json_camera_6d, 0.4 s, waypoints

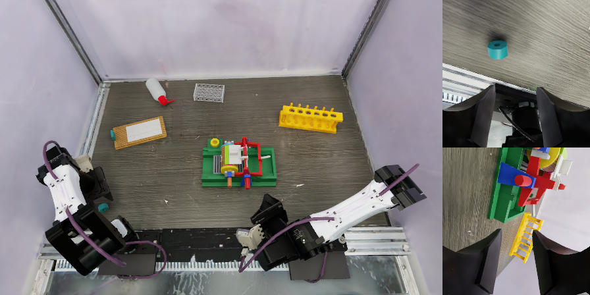R 145 175 847, -41 -38 83, -29 -81 -52, 40. L -401 176 898, 1 36 93, 88 -44 16, 54. Camera 950, -3 -50 -87
{"right": {"position": [0.145, 0.175, 0.847], "rotation": [-0.863, 0.453, -0.224, -0.288, -0.805, -0.518], "gripper": 0.040}, "left": {"position": [-0.401, 0.176, 0.898], "rotation": [-0.466, -0.824, 0.322, 0.885, -0.437, 0.163], "gripper": 0.054}}

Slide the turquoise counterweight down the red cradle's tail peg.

{"right": {"position": [0.145, 0.175, 0.847], "rotation": [-0.864, 0.451, -0.223, -0.286, -0.805, -0.520], "gripper": 0.040}, "left": {"position": [-0.422, 0.181, 0.911], "rotation": [-0.507, -0.814, 0.286, 0.860, -0.456, 0.228], "gripper": 0.054}}
